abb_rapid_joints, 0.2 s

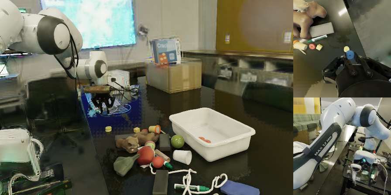R joints 48 57 10 -70 -9 129 -1, 434 631 134, 1 6 -100, -86 51 2, 34. Camera 268 -431 528, 36 89 -30, 92 -39 -7
MoveAbsJ [48.1,56.7,10.0,-70.2,-8.9,128.9,-0.5], vmax, fine, tool0;
g_MoveTo 33.8;

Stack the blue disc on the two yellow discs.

MoveAbsJ [51.2,67.6,7.8,-57.0,-9.1,127.5,4.0], vmax, fine, tool0;
g_MoveTo 0.2;
